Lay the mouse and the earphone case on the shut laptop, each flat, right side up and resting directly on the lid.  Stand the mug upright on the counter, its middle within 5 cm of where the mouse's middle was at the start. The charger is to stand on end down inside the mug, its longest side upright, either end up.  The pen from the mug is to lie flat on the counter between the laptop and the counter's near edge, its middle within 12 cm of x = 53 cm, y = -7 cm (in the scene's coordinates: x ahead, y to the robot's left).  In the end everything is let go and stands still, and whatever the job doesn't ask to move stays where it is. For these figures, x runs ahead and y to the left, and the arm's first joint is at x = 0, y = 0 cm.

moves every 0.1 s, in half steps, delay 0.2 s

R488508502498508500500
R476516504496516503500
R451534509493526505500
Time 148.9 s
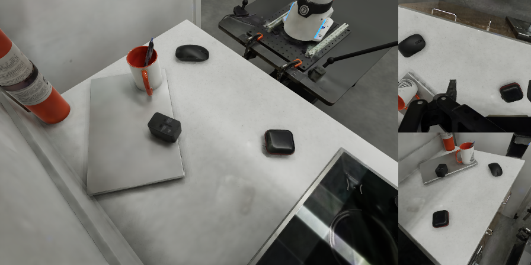C562 R562558369478598498583518447084e634492476

R426548516489534508500
R399568523487542508500
R382580530488546510500
R371590536486550511500
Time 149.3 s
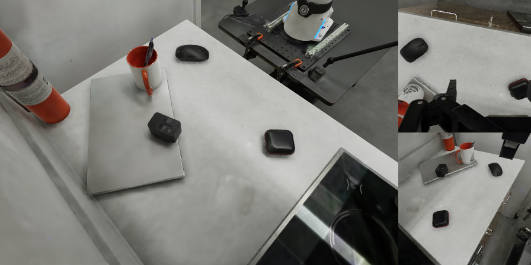C562 R555563370477597497574516435084e634491474

R367594539486552513500
R369598541486552513500
R372598542486552513500
R374600544486552511500
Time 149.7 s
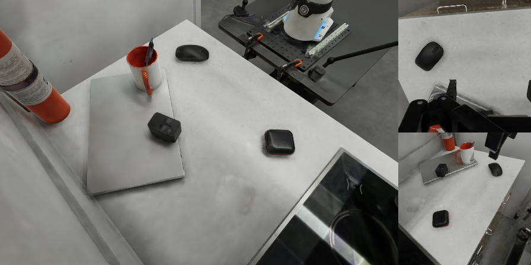C562 R537576375471596496555513418084e632488466

R376602544486552511500
R378604545486552511500
R380608545488552510500
R384610544487550508500
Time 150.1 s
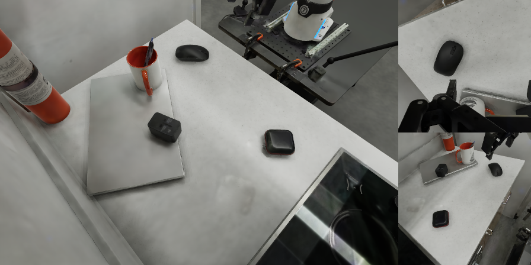C562 R519591382466594497531508405084e623485455

R388612543485550509500
R403602536487542507500
R412590531487536507500
R430572519491522504500
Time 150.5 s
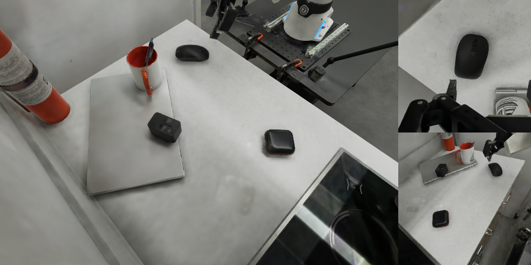C562 R503607391461592502506504400084e608483446

R441558511492514501500
R456542504494506501500
R467530500
R477516496
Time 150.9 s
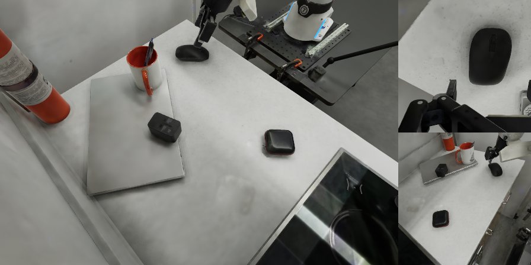C562 R495617396460592503496502400084e593484443

R483506495
R487500494
R489496496
R489496498
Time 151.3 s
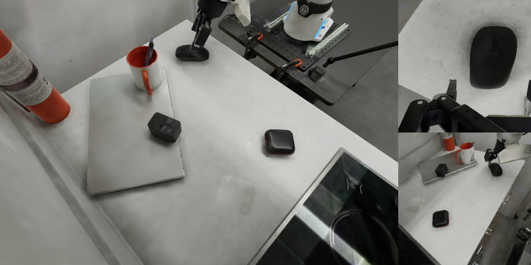C562 R494620395461592502496501400084e588485443

R491496498
R492498500
R496500499
hold
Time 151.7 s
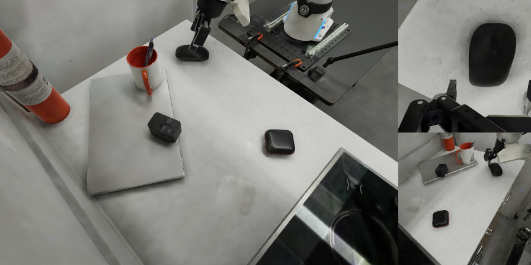C562 R493619395460591502496500400084e588486443

hold
hold
hold
hold
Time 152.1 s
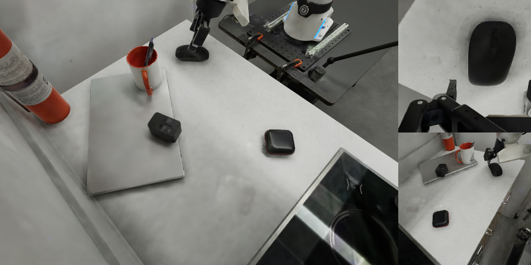C562 R492619395459591502496500400084e587486444

hold
R500514498
R501528496
R501544496
R499554496
R496554499
R494552499
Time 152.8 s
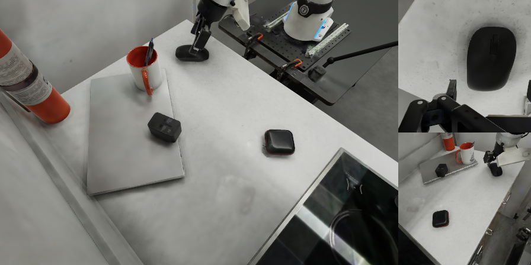C562 R493623394459591502496501400084e583487444

R492542500
R493536497
R495522495
R497512494
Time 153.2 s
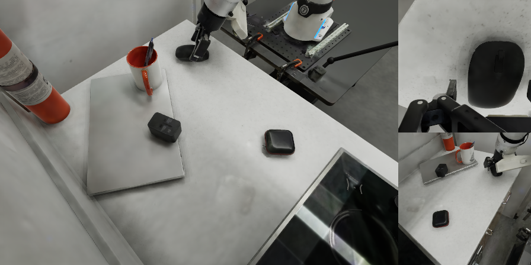C562 R493630395459591502496500400084e577489444

R497504494
hold
R498498498500500500460
R500500500500500500460
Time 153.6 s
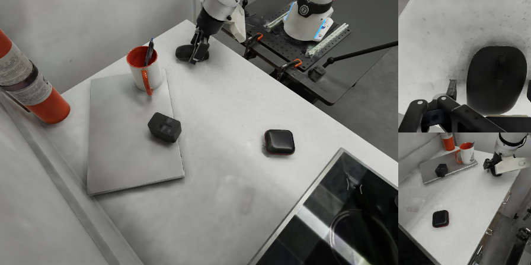C562 R493632394460592501496500400084e574490444

R500500500500500500460
R500500500500500500468
R500500500500500500477
R500500500500500500478
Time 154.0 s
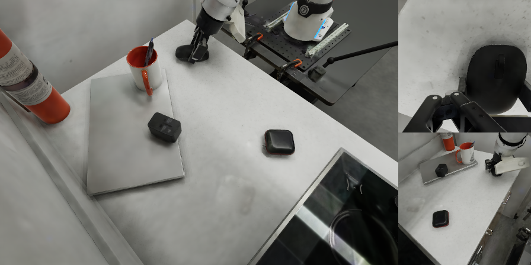C562 R492632394460591501496500400062e574490443

R500500500500500500478
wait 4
R502482500
R502466500
R502452500
R504440501
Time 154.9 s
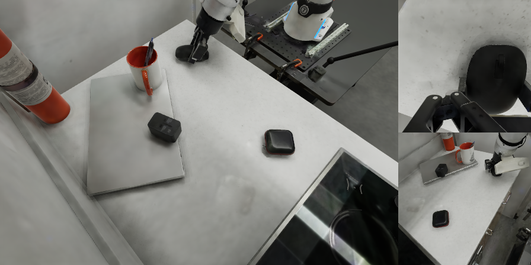C562 R492631394460592501495499400062e575490443

R514434489
R525432481504496501490
R532424455504492501490
R537418436506490501490
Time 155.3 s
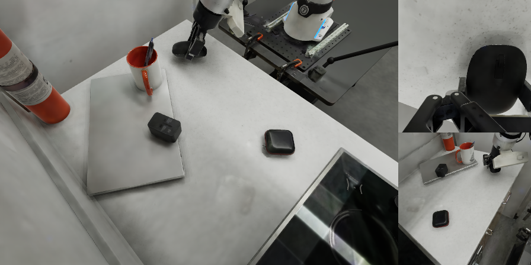C562 R491624390460592499495497400062e580488443

R534412408508488500490
R528408389510488500490
R510412370510486500490
R493420357510486498490
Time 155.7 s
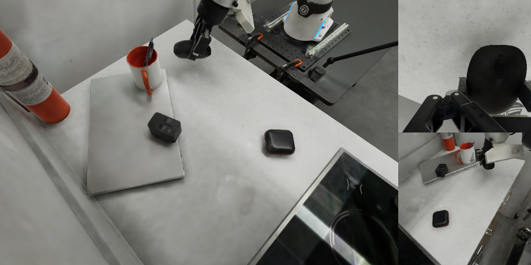C562 R494613376459591496501496400062e587486440

R476436350507486497490
R460454343507486495490
R445478337505486493490
R432494334504486491490
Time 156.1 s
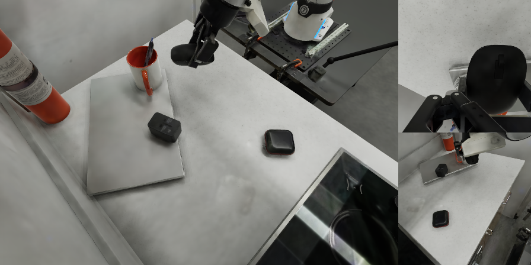C562 R493599354456590495507498400062e586488436

R416512333507484493490
R406522335507484493490
R394538339507484495490
R387548342505486495490
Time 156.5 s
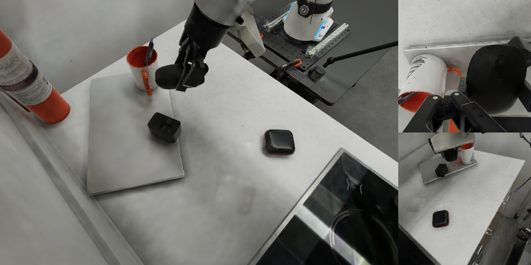C562 R484597330458590492514498401062e571496428

R383564353505486495490
R382574361506488497490
R393582384506488497490
R404586402506490497490
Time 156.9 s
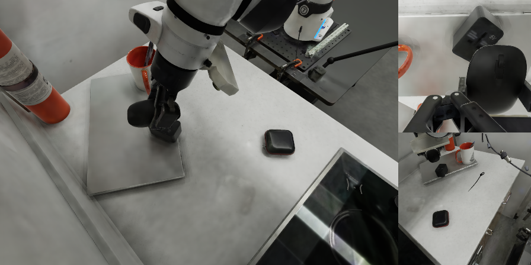C562 R470603309459591489520498402062e557513415

R426582430506492497490
R440576450506494499490
R460566471506496499490
R473556485506496499490
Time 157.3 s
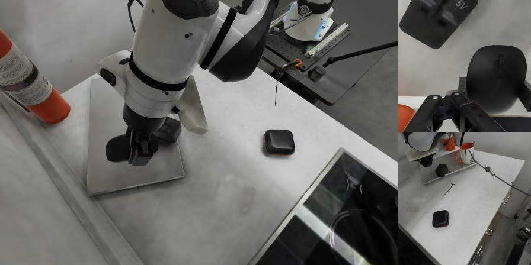C562 R460615297460591488524498403062e550532404

R483544495506496499490
R488536502506498499490
R491528504
R493522505
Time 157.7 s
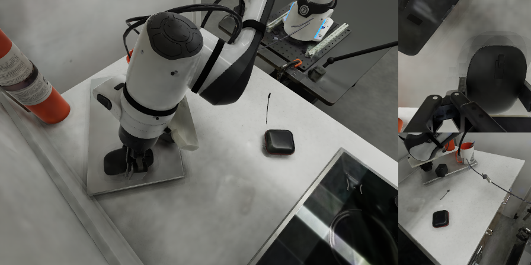C562 R457623294460591488525498403062e548542400

R495520505
R495518505
R495512505
R495508505
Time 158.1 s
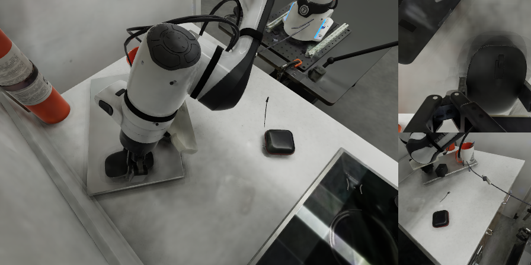C562 R457626294460591489525499403062e548544399

R495506505
R495504507
R497506507
R499504506
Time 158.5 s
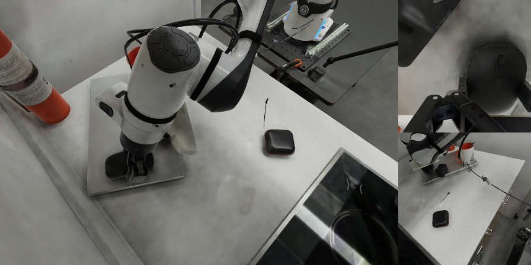C562 R456626294460591489525499403062e548545399

R501502504
R503502504
R502502502
R504502501
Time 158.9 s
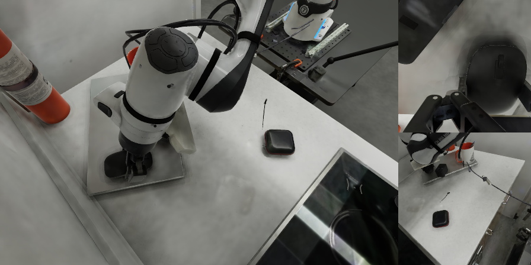C562 R456626295460591489526500403062e548545399

R504502501
R504502501
R502502502
R502502502
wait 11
R502502500500500498520
R502502500500500498520
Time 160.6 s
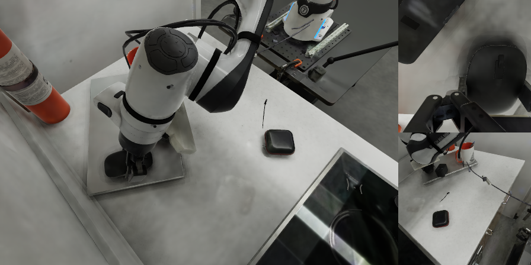C562 R456627295460591490526501403062e548546398

R502502500500500498520
R502500500500500498513
R502496498
R500494498
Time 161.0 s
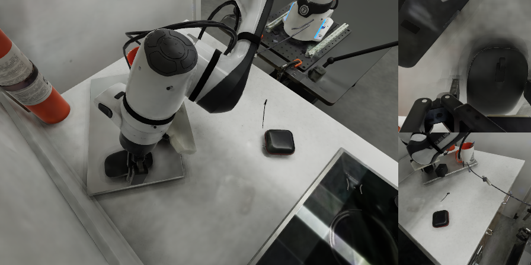C562 R456628295461592490526501403082e548546398

R500494498
R498494498
R498494498
R498494500
R498496500
hold
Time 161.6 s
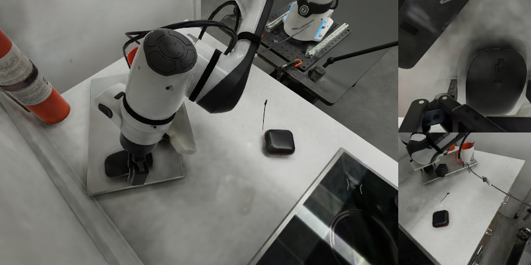C562 R456627295461592490526500403082e548546398

R500478500
R500460500
R498442502
R499430506
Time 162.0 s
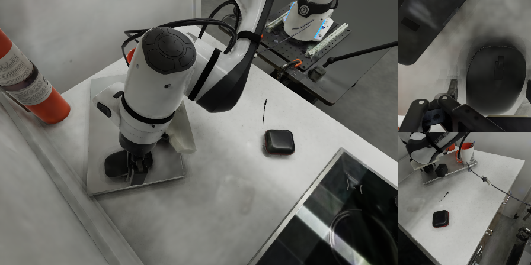C562 R456626295461592490526500403082e548545399

R494430522500506502500
R491436536500510502500
R485442562500524500460
R483446585502536500460
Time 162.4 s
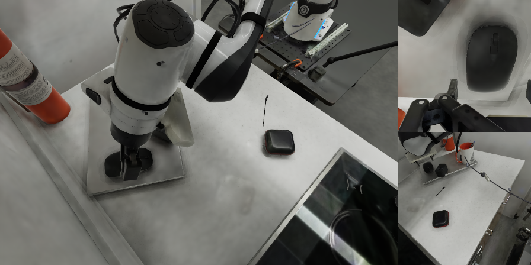C562 R454615295461591490524500403082e549541400

R484446609502552502460
R483446627503562504465
R489450638503570504475
R493452648503574504484
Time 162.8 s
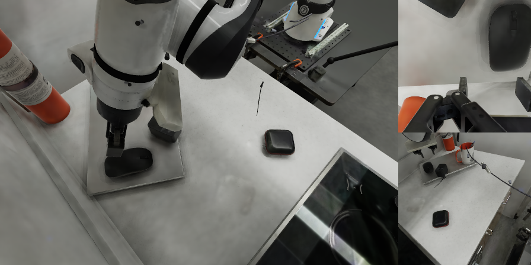C562 R450606307460592497505499400051e549533404

R500458651503576504494
R506462651503576504500
R514470648503576506500
R519476645501576506500
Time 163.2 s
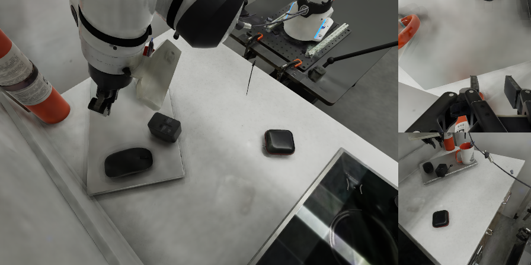C562 R448599326462592513470501405035e551524408

R523484632501568506500
R527490621501562506500
R527496601501550506500
R526502583499542506500
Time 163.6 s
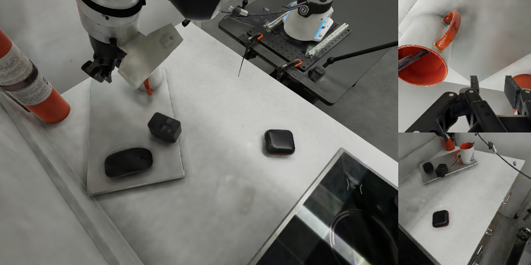C562 R449596345468591526440502420035e554517412

R524510563499530504500
R521516549499520504500
R516512534499512504500
R510508522499508504500
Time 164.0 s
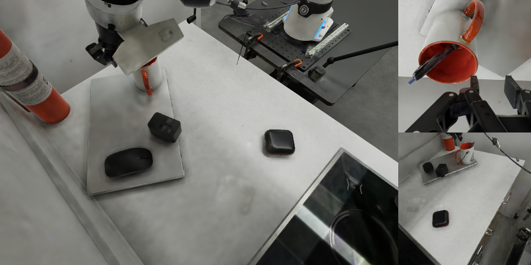C562 R451597354472591531428502430035e555513415

R505502513497506507500
R502500510497506507500
R500500508497504507500
R500500508497504507500
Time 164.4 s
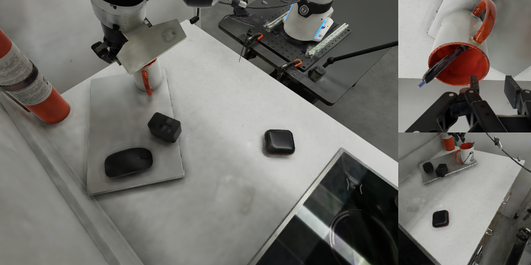C562 R453598356473591533427503432035e556512416

R499500504497502507500
hold
hold
hold
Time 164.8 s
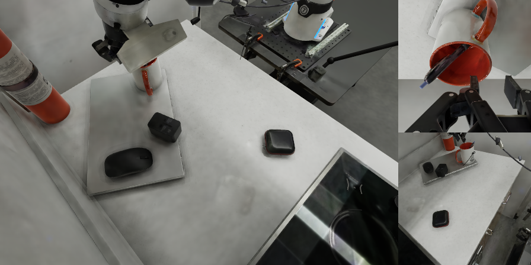C562 R453598357472590532426501433035e557511416

hold
hold
R496500499
R496500499
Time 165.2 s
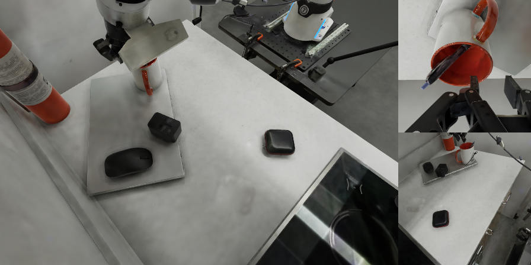C562 R453598357471590532426500433035e557510417

R496500501
R496500499
R496500499
R496500499
R496500499
R496500499
R496500499
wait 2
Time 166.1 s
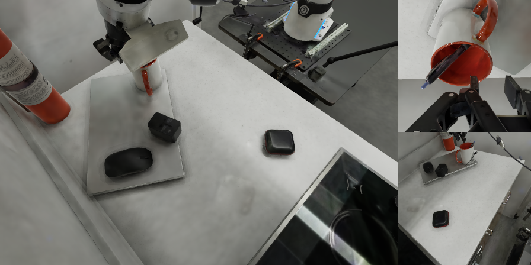C562 R453598357471590532426500433035e557510417

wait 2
R499514496
R500528492
R500540492
R499548494
R498548498
R498544500
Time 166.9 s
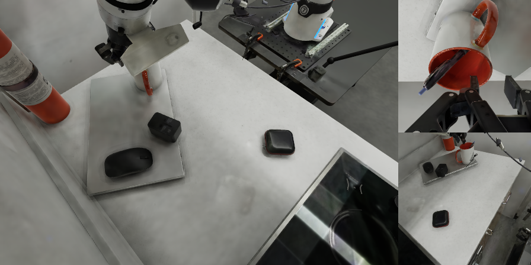C562 R453602356471590532426500432035e557511416

R500536502
R502530502
R505520503
R505512503
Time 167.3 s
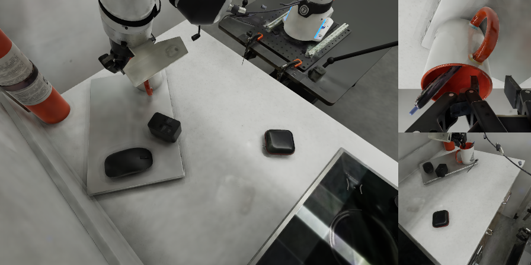C562 R452607356471590532426500432035e555513415

R505506503500502500465
R505504503500502500465
R505504503500502500467
R505504503500502500477
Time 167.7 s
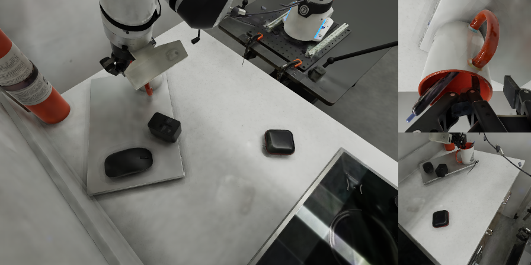C562 R452608356471590532426500432024e555514415

R505504503500502500486
R505504503500500500494
R505504503500500498494
R505504503500500498494
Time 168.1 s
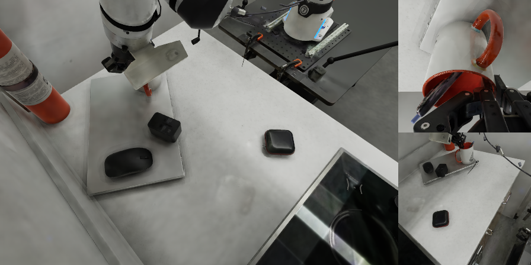C562 R452608356471590532426500433007e555513415

R505504503
R505504503
R505504503
R505504503
R505484503
R505464503
R511454506
R518444507500496498494
R537442515500490498494
R557440524500482498494
R584448537500470498494
R605452550498462498494
